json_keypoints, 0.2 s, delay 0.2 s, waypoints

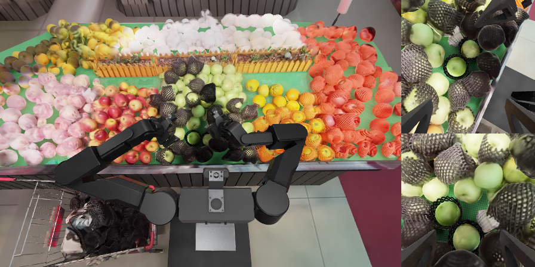R 399 0 171, 54 51 -67, 69 -73 -1, 69. L 319 179 242, 31 -56 -77, -88 -48 0, 79. Camera -136 45 1121, 46 1 -89, 0 -100 -1
{"right": {"points": [335.0, -61.0, 251.2, 368.9, 32.7, 170.9, 429.8, -32.1, 170.3]}, "left": {"points": [281.8, 245.8, 334.6, 275.6, 155.1, 242.0, 362.3, 202.6, 242.4]}}

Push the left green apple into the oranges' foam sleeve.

{"right": {"points": [333.8, -60.4, 254.0, 365.9, 33.7, 173.1, 428.7, -30.9, 173.1]}, "left": {"points": [281.1, 246.2, 333.1, 275.6, 154.6, 241.1, 363.0, 202.6, 242.1]}}
